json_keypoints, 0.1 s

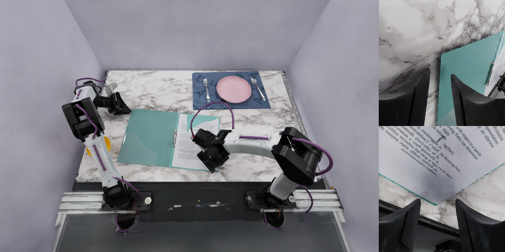R 148 -83 20, 8 5 -100, 63 -77 1, 51. L 460 371 25, 31 -69 -65, -3 -69 72, 29. Camera -108 44 852, 49 -1 -87, -1 -100 0
{"right": {"points": [138.8, -89.2, 139.1, 125.4, -55.4, 19.3, 170.5, -110.7, 19.9]}, "left": {"points": [422.8, 454.7, 102.5, 459.6, 354.5, 42.4, 460.9, 388.3, 6.9]}}

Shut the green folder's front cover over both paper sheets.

{"right": {"points": [137.3, -92.3, 136.4, 122.6, -59.4, 16.5, 167.4, -115.2, 17.1]}, "left": {"points": [422.1, 455.4, 96.1, 460.0, 351.6, 43.0, 462.9, 384.1, 5.2]}}
